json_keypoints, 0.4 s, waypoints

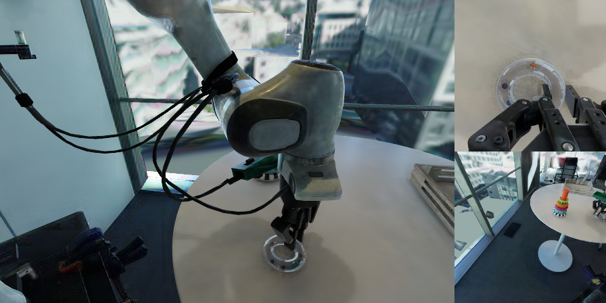R 521 -219 23, 0 0 -100, 100 9 0, 22. Camera 204 -418 428, 53 70 -48, 78 -62 -3
{"arm": {"points": [521.0, -218.5, 142.6, 500.2, -220.9, 22.5, 542.2, -217.3, 22.6]}}

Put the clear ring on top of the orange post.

{"arm": {"points": [534.0, -202.5, 207.0, 524.0, -204.0, 87.0, 544.0, -202.3, 87.0]}}
